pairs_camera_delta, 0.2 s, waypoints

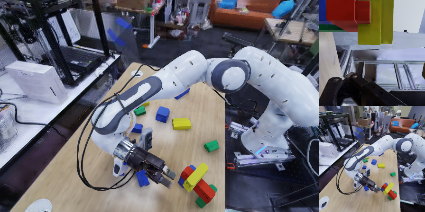R 44 244 495, 85 41 -33, 5 -69 -72, 87. Camera 693, 5 -69 -72

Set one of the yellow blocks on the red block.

position x=-3 y=+0 z=-1 rotation rx=-0.2 ry=+1.1 rz=-0.4
